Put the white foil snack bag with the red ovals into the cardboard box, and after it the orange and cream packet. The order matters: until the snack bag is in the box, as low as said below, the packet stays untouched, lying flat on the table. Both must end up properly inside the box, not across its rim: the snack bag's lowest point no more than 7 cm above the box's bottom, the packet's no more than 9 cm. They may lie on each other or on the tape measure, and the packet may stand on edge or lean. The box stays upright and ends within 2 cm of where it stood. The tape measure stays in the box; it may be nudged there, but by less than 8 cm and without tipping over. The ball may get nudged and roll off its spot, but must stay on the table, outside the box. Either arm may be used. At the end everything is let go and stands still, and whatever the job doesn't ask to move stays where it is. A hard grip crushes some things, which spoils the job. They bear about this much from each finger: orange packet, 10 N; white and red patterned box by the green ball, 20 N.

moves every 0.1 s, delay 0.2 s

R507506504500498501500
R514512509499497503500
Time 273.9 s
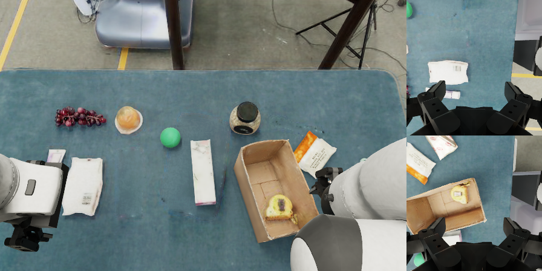C566 R557651274498600500497500400085e555565156 L430649276500600500499500400085e429566157

R527523516498495505500
R533528521498493507500
R539532525498491508500
R541533527498490509500
R541534529498490509500
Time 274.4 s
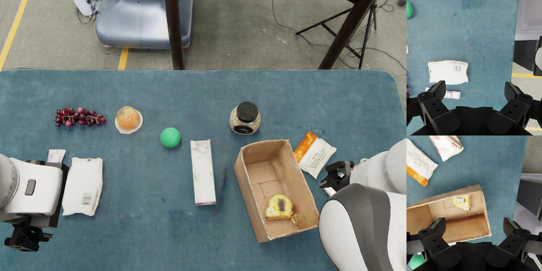C566 R566659279491600498504498400085e557561166 L430649276500600500499500400085e429566157

R541534529497490509500
R540534528497491509500
R541534528498491509500
R541534528498490509500
R541534527497490509500
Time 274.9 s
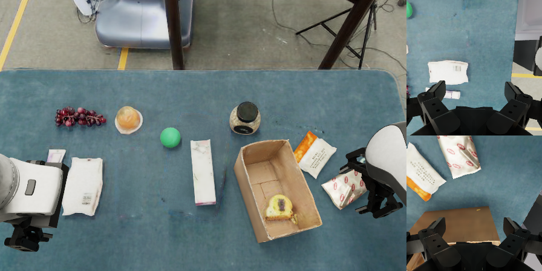C566 R590680294475596490524496403085e564560204 L430649276500600500499500400085e429566157

R541534528497490510500
R541535528498490510500
R537532525498492509500
R532529523498493507500
R523523518498493506500
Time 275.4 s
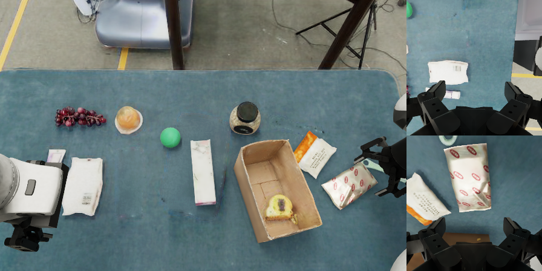C566 R612699307463591480542497409085e571575239 L430649276500600500499500400085e429566157

R517521514499495505500
R509516507499497504500
R505511504500498503500
R500504502
hold
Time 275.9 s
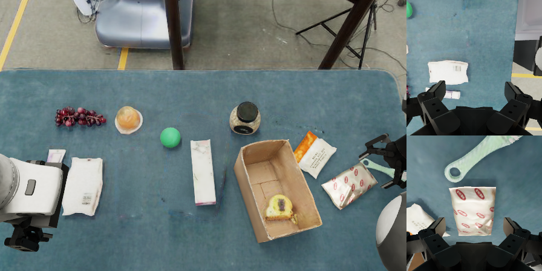C566 R622711313457587474550499413085e580592252 L430649276500600500499500400085e429566157

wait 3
R499503499
R498507498
R497513498
R497518498
R498519499
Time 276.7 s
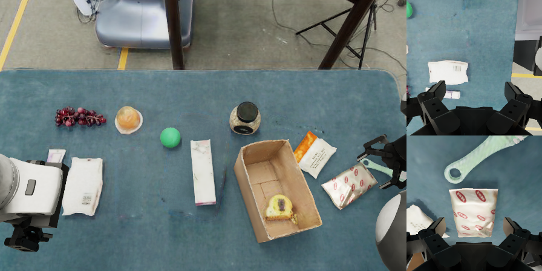C566 R621713313456586474550500414085e581593253 L430649276500600500499500400085e429566157

R499518499
R499514500
R499512500
R500508500
R500506500
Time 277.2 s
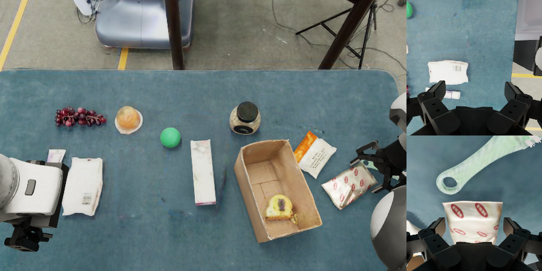C566 R620721312456586474550500414085e582597255 L430649276500600500499500400085e429566157

R500503501500500499486
R500503501500500499486
R500502500500500500490
R500502499
R500503499
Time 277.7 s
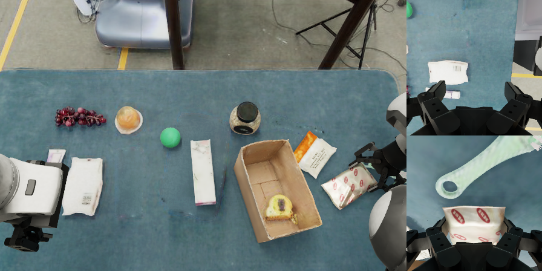C566 R620723313457586474550500414072e582597256 L430649276500600500499500400085e429566157

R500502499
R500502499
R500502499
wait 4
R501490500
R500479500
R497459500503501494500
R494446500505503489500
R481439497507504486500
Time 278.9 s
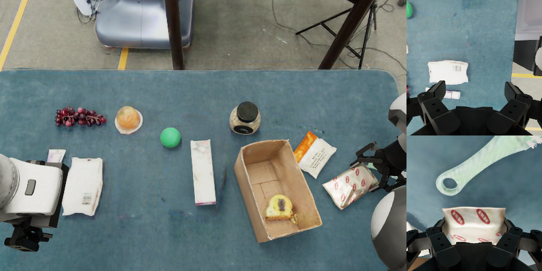C566 R620719312457587475550500414071e580594253 L430649276500600500499500400085e429566157

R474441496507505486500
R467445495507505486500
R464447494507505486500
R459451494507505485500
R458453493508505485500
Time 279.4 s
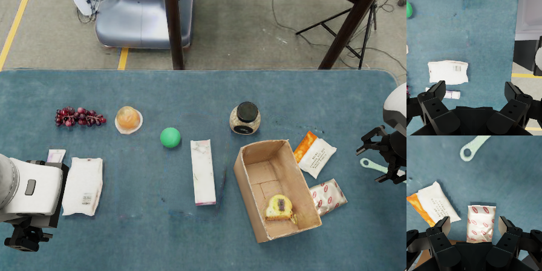C566 R611693313476596488544500410071e567571234 L430649276500600500499500400085e429566157

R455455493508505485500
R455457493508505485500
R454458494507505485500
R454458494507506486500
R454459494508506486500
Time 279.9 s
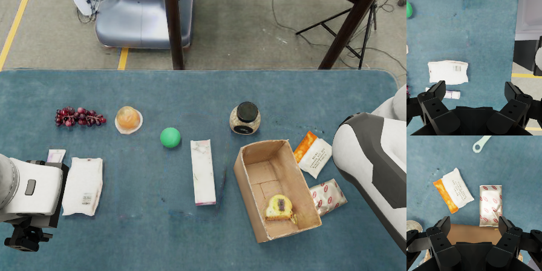C566 R586666311505600505536503407071e561558199 L430649276500600500499500400085e429566157

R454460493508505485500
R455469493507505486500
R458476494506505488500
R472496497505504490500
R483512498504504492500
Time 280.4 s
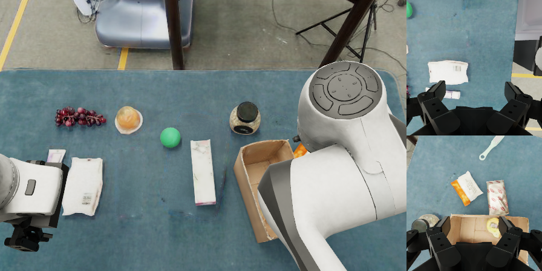C566 R560647308530594517530508405071e557558183 L430649276500600500499500400085e429566157

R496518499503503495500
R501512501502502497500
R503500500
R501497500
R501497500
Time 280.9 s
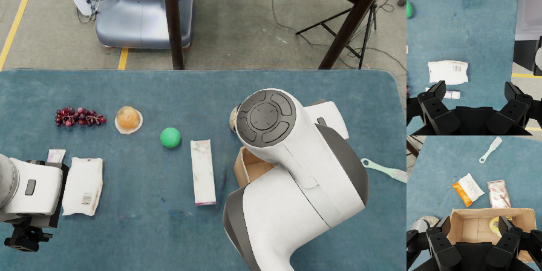C566 R554652308541589520526509404071e554558185 L430649276500600500499500400085e429566157

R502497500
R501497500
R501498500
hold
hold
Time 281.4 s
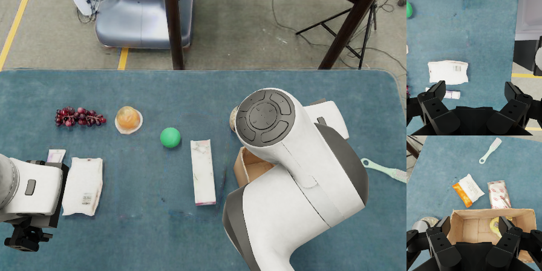C566 R554652308541589520526509404071e554558185 L430649276500600500499500400085e429566157

hold
R506508498499499503514
R513516497497498507514
R524530497494497514510
R530536497493497517500
R535544497492496520500
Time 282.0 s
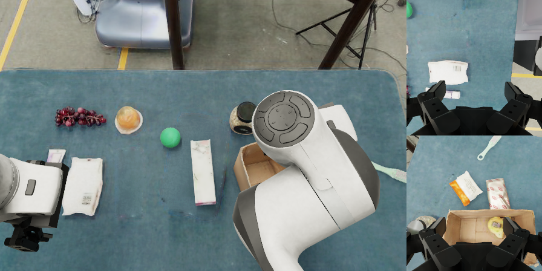C566 R558657307535592517527508404085e556558186 L430649276500600501499500400085e429566157

R536547496491496522500
R537548497490496523500
R538547499490495523500
R536546500491495522500
R536546499491496522500
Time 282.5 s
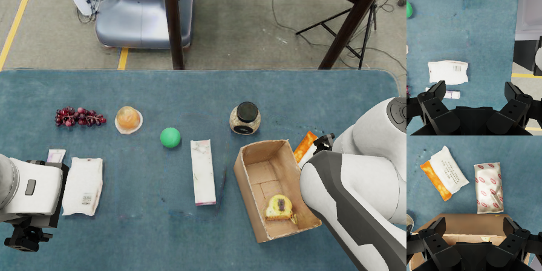C566 R577681303498600501531502405085e561559200 L430649276500600501499500400085e429566157

R533543500492496520500
R529539501493496519500
R521531502495497515500
R516525502496498512500
R508517503497499508500
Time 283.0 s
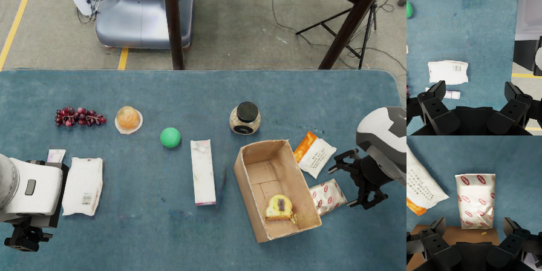C566 R594704300463592484537499407085e564569232 L430649276500600501499500400085e429566157

R503512503498499506500
R500505503
R500501502
hold
hold
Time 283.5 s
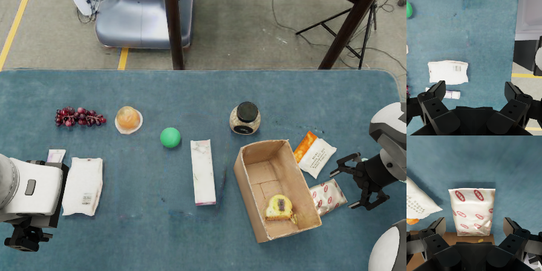C566 R597711300454586479540499408085e568577243 L430649276500600501499500400085e429566157

hold
hold
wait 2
R500505501
R500509501
R499516500
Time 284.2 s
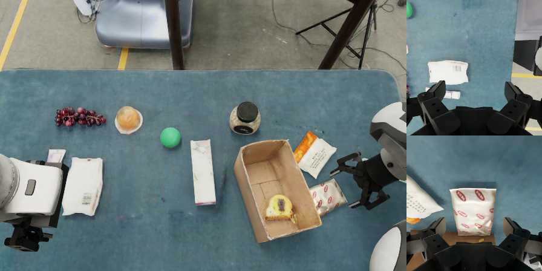C566 R597711300454586480539500408085e569578243 L430649276500600501499500400085e429566157

R499519500
R497519499
R495518499
R495514499
R496512498
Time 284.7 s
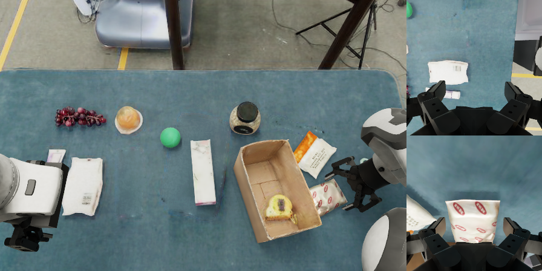C566 R596719300453586479539499408085e569581246 L430649276500600501499500400085e429566157

R498508499
R498505499
R499502500500500499486
R500501500500500499486
R500500499500500500489
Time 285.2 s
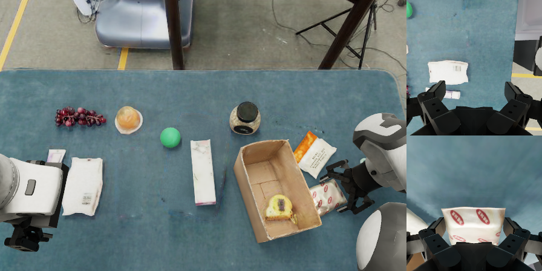C566 R595724300454586480539499408083e569583248 L430649276500600501499500400085e429566157

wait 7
R501499500
R502498500
R506490501
R510483502
R514472504
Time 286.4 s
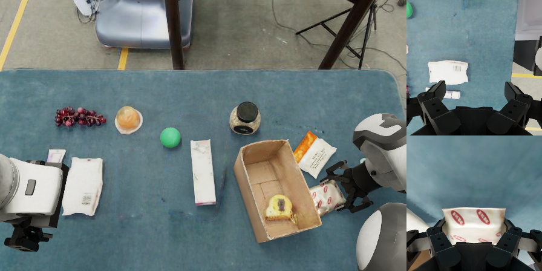C566 R595724299454586480539499408071e569583248 L430649276500600501499500400085e429566157

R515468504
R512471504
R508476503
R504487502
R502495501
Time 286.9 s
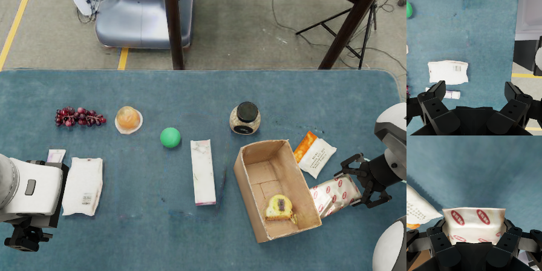C566 R601711301453586480539500408071e571579244 L430649276500600501499500400085e429566157

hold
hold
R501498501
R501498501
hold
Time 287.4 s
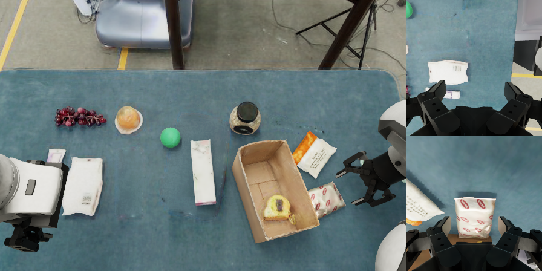C566 R601710301453586480539500408071e571578243 L430649276500600501499500400085e429566157

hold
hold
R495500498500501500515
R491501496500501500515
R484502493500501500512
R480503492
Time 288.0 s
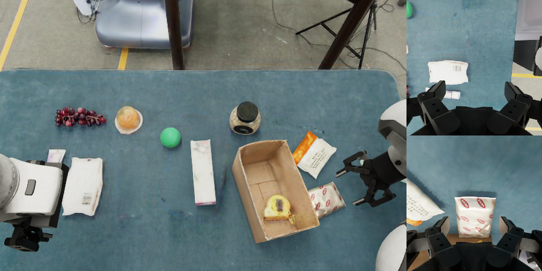C566 R601709301453586480539499408078e570577242 L430649276500600501499500400085e429566157

R476504491500502501500
R475505490
R479513491
R482519492501502500500
R489523496
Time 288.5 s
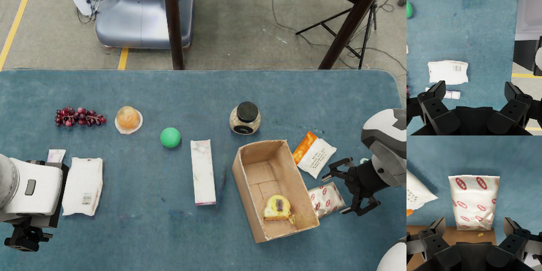C566 R591711297452585479537499407085e567574239 L430649276500600501499500400085e429566157

R496523499
R499519502
R499515502
R499510501
R500507501
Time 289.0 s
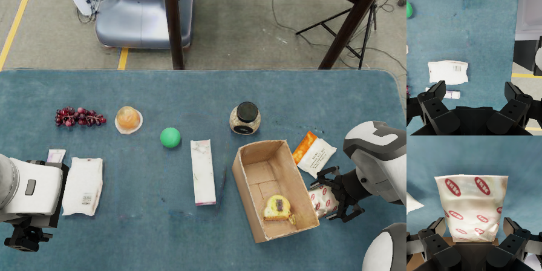C566 R585721294452586480536499407085e567577243 L430649276500600501499500400085e429566157

R501505501501500500495
R501504502501500500495
R500502501
hold
hold
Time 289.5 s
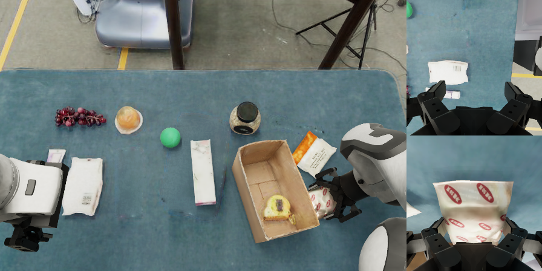C566 R585724294452586481536499407080e567579244 L430649276500600501499500400085e429566157

hold
hold
hold
hold
hold
R500501500
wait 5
R500500500500500500505
R500499500500500500505
R500499500500500500496
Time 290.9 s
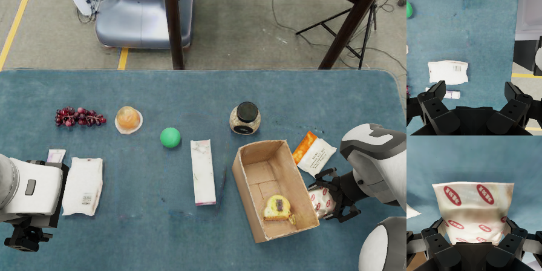C566 R585724294452586481536500407081e567579244 L430649276500600501499500400085e429566157

R500499500500500500492
R500500500499500500495
hold
hold
hold
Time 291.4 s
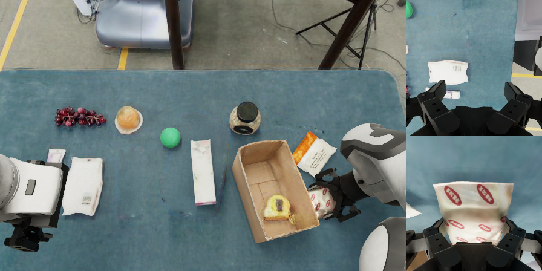C566 R585724294452586481536500407077e567579244 L430649276500600501499500400085e429566157

hold
R501499500
R502497501
R505494501
R507492501
R508491501
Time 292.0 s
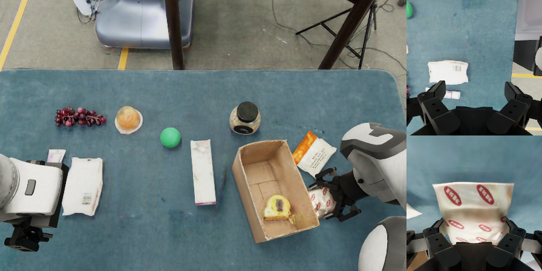C566 R586724295452586480536499407077e567579244 L430649276500600501499500400085e429566157

R507492501
R504495501
R501497500
hold
hold
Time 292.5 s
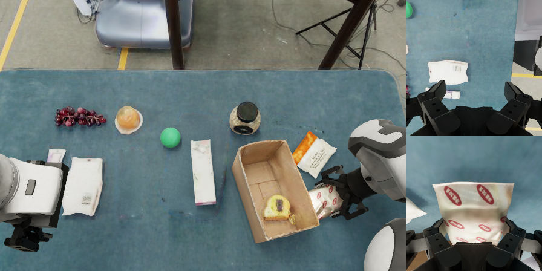C566 R589721295452586480536499407077e568578243 L430649276500600501499500400085e429566157

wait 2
R503491501
R506484502
R509470504501501499500
R510463504502501498500
R509456503503501493500
R507453501504502489500
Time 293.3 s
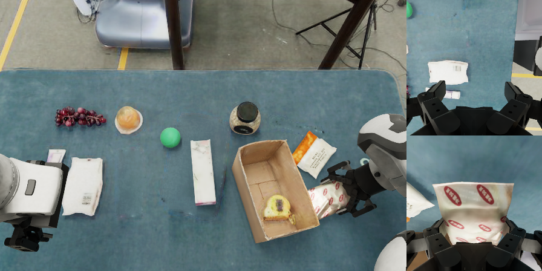C566 R592712297453586482535500406077e568574238 L430649276500600501499500400085e429566157

R503452501506502486500
R502452499506502487500
R502453498505503487500
R500453499505503487500
R489455501506502487500
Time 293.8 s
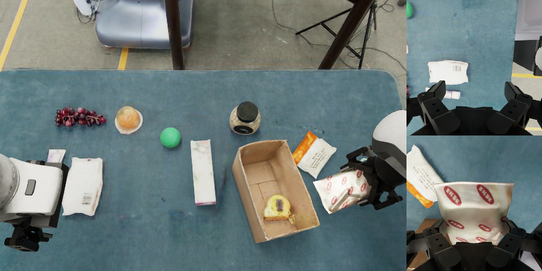C566 R595687298471595492532501405077e564562215 L430649276500600501499500400085e429566157

R480458502506502487500
R469467505505502486500
R462474506505503486500
R456485508506503487500
R455490507506502487500
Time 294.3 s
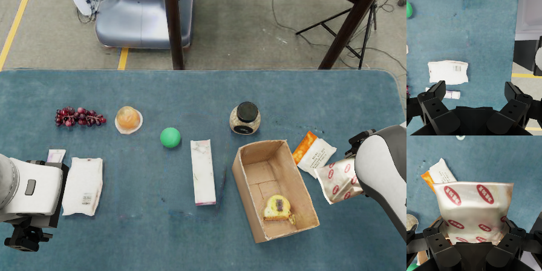C566 R586664300495600502529504404077e561558190 L430649276500600501499500400085e429566157

R455495507506502487500
R453497509506503487500
R457500508505503488500
R463501507504502489500
R472501507504502492500
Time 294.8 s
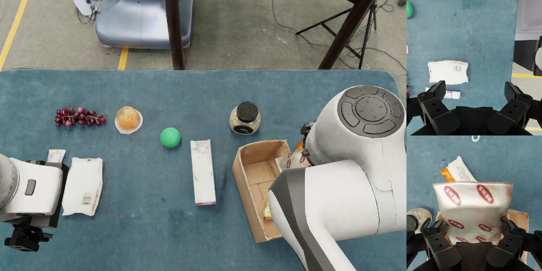C566 R561660304519597513526508404077e556558184 L430649276500600501499500400085e429566157

R477500507503502493500
R485500504502501495500
R490501503501500497500
R497500502
R500500501
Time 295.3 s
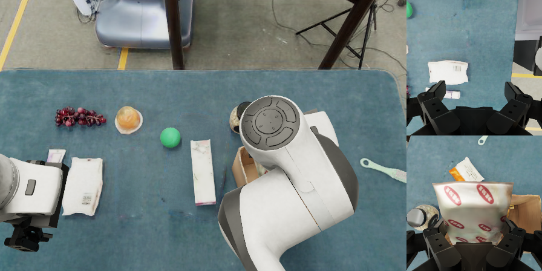C566 R548660306532593517525510404077e552558187 L430649276500600501499500400085e429566157

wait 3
R500508501
R501516502
R502530502500500501500
R502537502500500502500
R501543501500500504500
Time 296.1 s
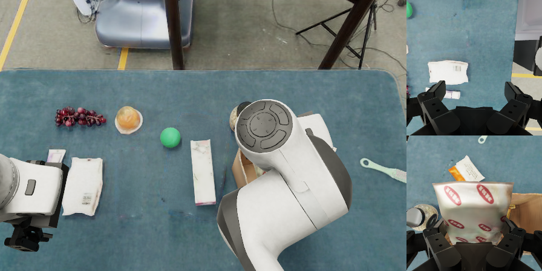C566 R548665307532593517525509404077e552558190 L430649276500600501499500400085e429566157

R500545501499499505500
R500547501499499505500
R499547502499500505500
R499542502500500505500
R500537501500499505500
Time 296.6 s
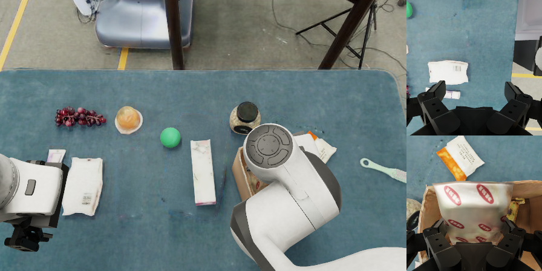C566 R548688307525596515524509403077e552559204 L430649276500600501499500400085e429566157

R501528501500499504500
R500524500
R499515501500500502500
R499510501
R500503502
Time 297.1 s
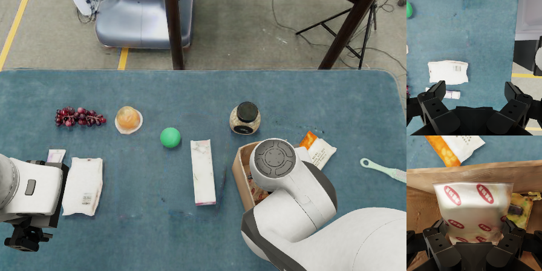C566 R548705307518597514525509404077e553562219 L430649276500600501499500400085e429566157

hold
hold
hold
hold
R500500500500500500508
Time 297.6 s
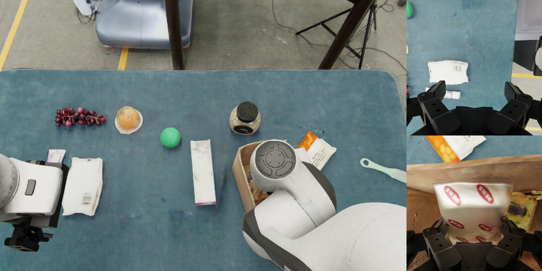C566 R548706307518597514524510404077e554563221 L430649276500600501499500400085e429566157

R500499500500500500508
R500495500500500500505
R500493500
R500478499
R500466498
R500451498
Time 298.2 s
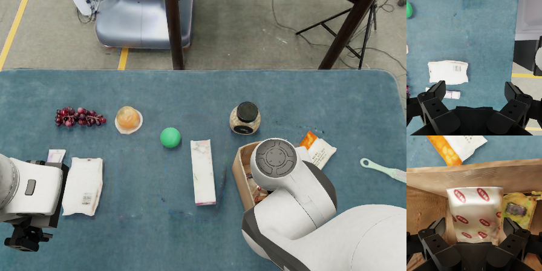C566 R548704308518597515525510404085e553562218 L430649276500600501499500400085e429566157

R500448497
R508453510499505503471
R518458524499511505471
R530475541498515508474
R533488547498518509484
